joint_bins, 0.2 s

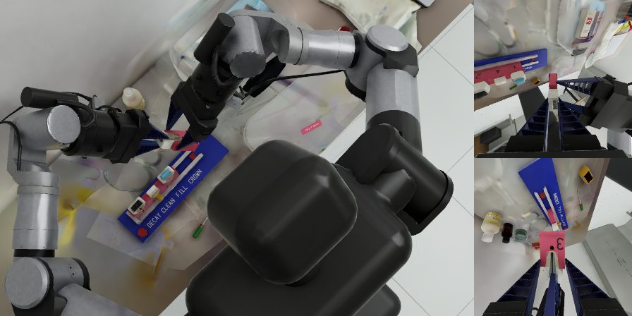R joints -41 -48 28 -109 -85 73 66, 348 -33 222, 1 62 -78, -95 25 19, 50. L joints -75 39 -54 -70 111 85 46, 359 -7 240, -31 -54 -78, 13 -84 52, 18. Camera 55 67 1439, 14 -13 -98, -69 -72 0

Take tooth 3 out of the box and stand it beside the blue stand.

130 128 127 127 128 126 128 174 128 128 128 128 128 128 128 0
